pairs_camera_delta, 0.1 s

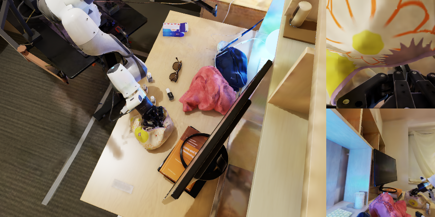R -6 89 1149, 59 75 29, 62 -66 42, 7. Camera 1138, -1 -45 -89

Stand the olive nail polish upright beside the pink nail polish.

position x=+4 y=+7 z=+0 rotation rx=+0.0 ry=+0.7 rz=-0.2 grip=-7
